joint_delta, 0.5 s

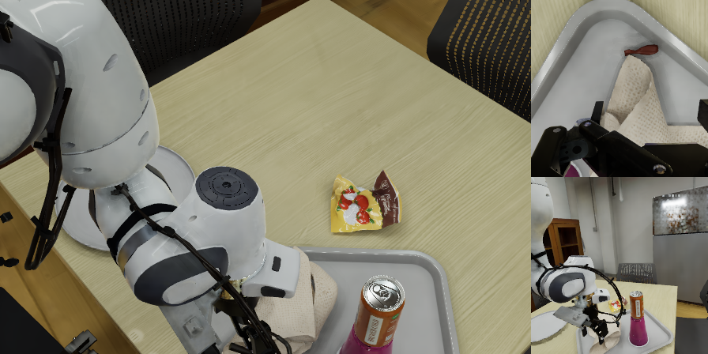R joints 0 16 -8 -157 11 172 -7, 379 -76 71, 0 0 -100, 25 97 0, 86. Camera 53 -414 977, 49 42 -76, 65 -76 0

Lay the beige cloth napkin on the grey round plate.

R441621561552520568479501
